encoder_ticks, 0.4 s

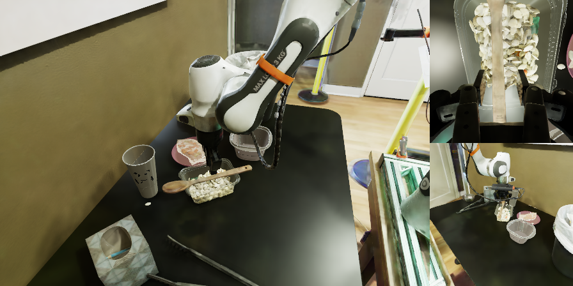R joints -2 30 7 -116 -11 147 -28, 600 41 118, 2 -4 -100, 63 -77 4, 39. Camera 356 563 654, 32 -73 -61, -93 -38 -4
2020,2390,2125,724,1922,3721,1733,39

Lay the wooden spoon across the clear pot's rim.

2000,2400,2144,739,1953,3709,1692,40
